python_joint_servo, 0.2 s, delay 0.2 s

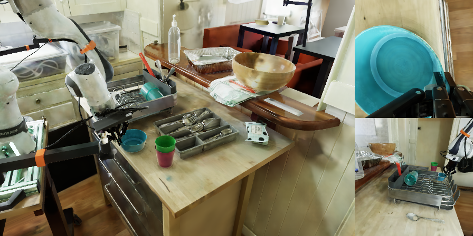R joints 36 7 -57 -152 48 164 -161, 411 -196 42, 24 2 -97, -97 -8 -24, 3. Camera 314 -1074 684, 32 79 -52, 93 -37 1
arm.servo_j([0.627, 0.126, -0.997, -2.653, 0.843, 2.857, -2.814])
arm.gripper.move(0.003)

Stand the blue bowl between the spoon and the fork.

arm.servo_j([0.646, -0.124, -1.144, -2.714, 0.221, 2.858, -2.277])
arm.gripper.move(0.000)
